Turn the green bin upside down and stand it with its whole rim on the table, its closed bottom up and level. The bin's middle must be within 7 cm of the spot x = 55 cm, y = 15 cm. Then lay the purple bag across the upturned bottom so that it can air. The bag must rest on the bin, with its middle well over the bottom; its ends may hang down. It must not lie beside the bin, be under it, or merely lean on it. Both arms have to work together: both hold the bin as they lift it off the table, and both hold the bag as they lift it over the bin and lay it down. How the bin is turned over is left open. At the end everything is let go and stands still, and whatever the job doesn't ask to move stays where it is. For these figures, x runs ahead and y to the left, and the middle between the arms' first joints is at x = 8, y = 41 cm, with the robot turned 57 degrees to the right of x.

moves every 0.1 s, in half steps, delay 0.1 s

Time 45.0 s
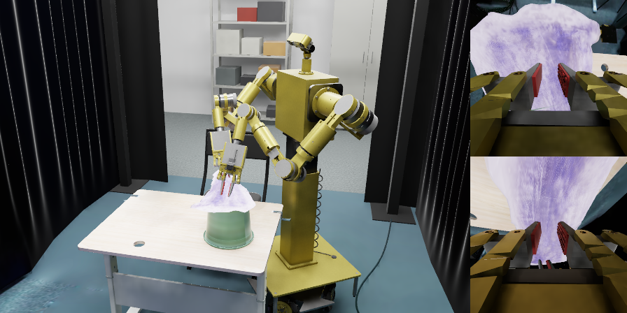C520 R488683684513585449599493513026e481640797 L490683634478586455403486521025e549653634

R506512496500498500533 L508514495500498500534
R500504500500500500533 L503504499500500500534
R500500500500500500530 L500500500498500499530
R500500500500500500512 L500500500500500500512
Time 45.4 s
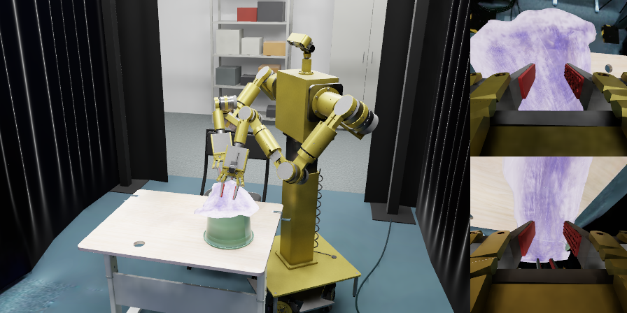C520 R488685683514585449599493514056e482641797 L491685634478586454403487520056e551655633

hold
hold
hold
hold
R498482506500500500518 L502480507500500500518
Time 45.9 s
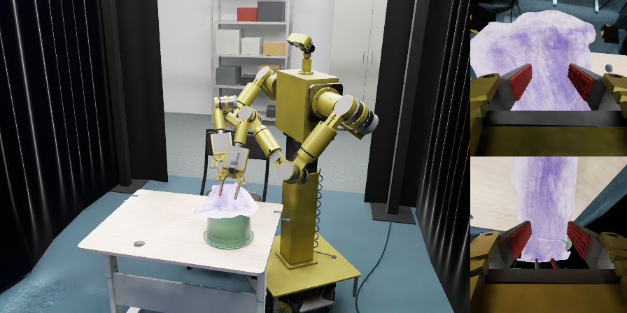C520 R488685683514585449599493514057e481640796 L491685634478586454403486520057e550654634

R498462512500500500518 L506462513500500500518
R493432523500500500522 L509432522500500500521
R489410530500500500513 L510408529500500500512
R488410527499500502508 L506412530501502503507
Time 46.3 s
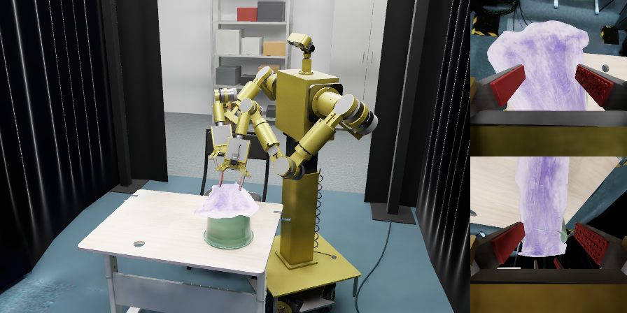C520 R488671687514585449599492515079e479635796 L494671638480586454403487520080e545648639

R490420526 L507422526
R493442519 L505442521
R494462511e479464511 L501460515e480462503
R498480506e483474511 L500480506e488476493
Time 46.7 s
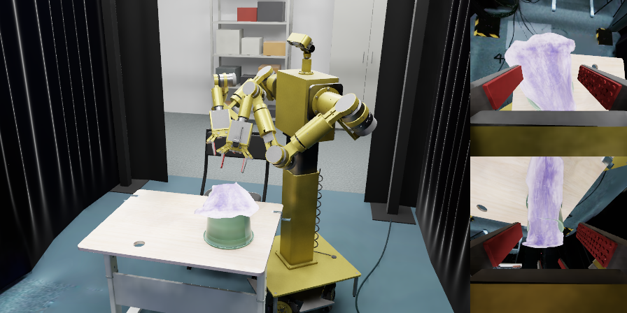C520 R487659691514585449599493515081e476629797 L495659642478587455403486521081e540641644

R497496503 L500494500
hold
hold
hold
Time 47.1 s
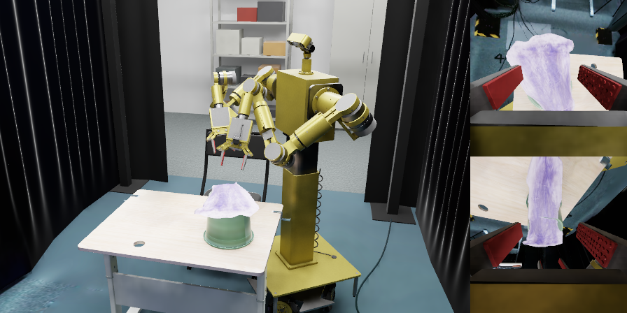C520 R487657692514585449599493515081e474626798 L495657643478586455403486521081e539638643

hold
hold
hold
hold
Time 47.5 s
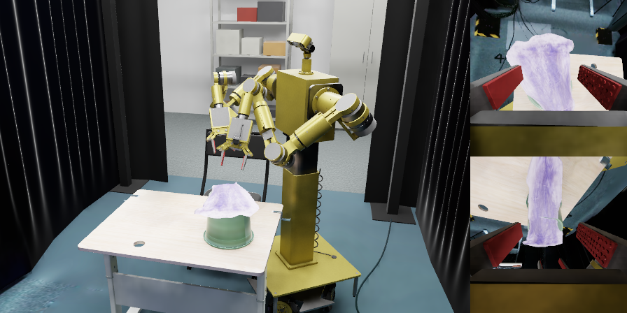C520 R487657692514585449599493515081e474626798 L495657643478586455403486521081e539638643

hold
hold
hold
hold
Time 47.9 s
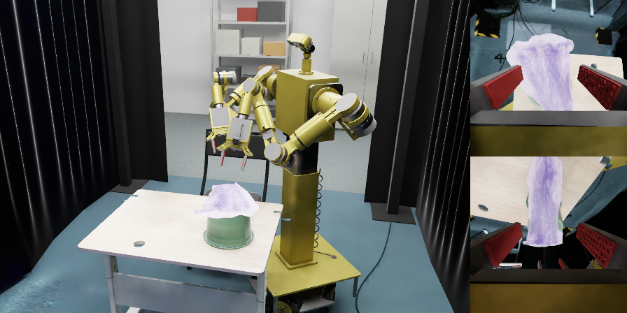C520 R487657692514585449599493515081e474626798 L495657643478586455403486521081e539638643

hold
hold
hold
hold
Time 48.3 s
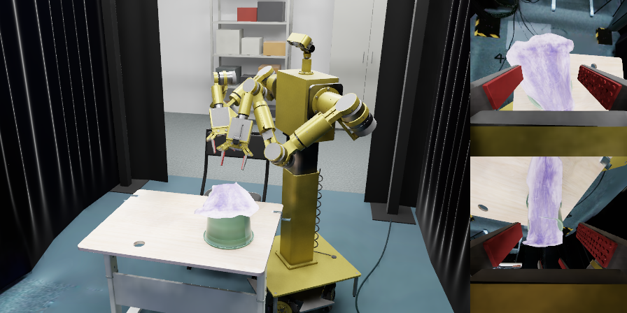C520 R487657692514585449599493515081e474626798 L495657643478586455403486521081e539638643

done
